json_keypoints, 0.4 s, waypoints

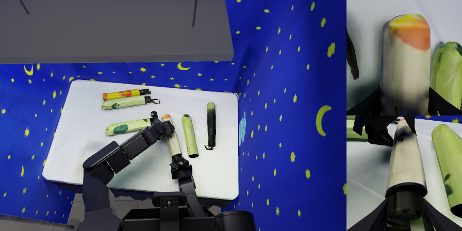R 363 -48 29, 88 20 -42, 22 -97 0, 43. L 523 -7 36, 38 -45 -81, 21 -81 55, 55. Camera -7 2 1287, 44 -3 -90, -3 -100 1
{"right": {"points": [256.7, -73.1, 79.6, 355.5, -17.9, 28.7, 369.6, -79.1, 28.5]}, "left": {"points": [477.2, 46.2, 132.6, 530.6, -37.9, 55.9, 515.2, 22.9, 15.1]}}

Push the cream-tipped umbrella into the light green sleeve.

{"right": {"points": [249.3, -76.8, 79.8, 352.9, -42.5, 28.9, 357.4, -62.0, 28.8]}, "left": {"points": [477.3, 46.4, 132.6, 530.2, -36.2, 54.9, 515.7, 21.5, 16.1]}}
